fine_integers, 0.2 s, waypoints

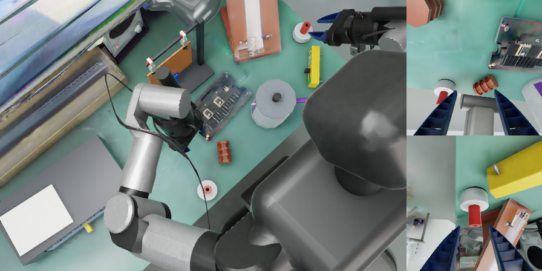R 307 -428 93, 64 13 -76, -19 98 0, 46. L 290 96 115, -28 -9 -96, 28 -96 1, 60. Camera 124 212 1202, 14 -13 -98, -67 -74 0
30713,-42844,9286,-2335,24223,882,4598,29018,9619,11544,30228,4275,-4489,5976

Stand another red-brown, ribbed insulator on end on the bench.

30735,-42846,9305,-2341,24219,881,4606,26338,7201,11165,31086,-624,-4372,5968
